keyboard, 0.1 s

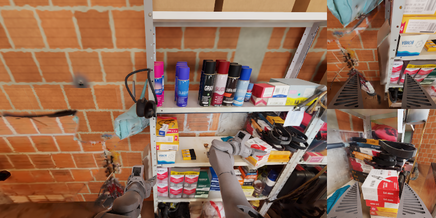R 533 544 598, 86 31 42, 44 0 -90, 118. L -103 626 452, 0 62 78, 100 1 -1, 119. Base. Camera 685, 0 45 89, 100 0 0

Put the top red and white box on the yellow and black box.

R> x36
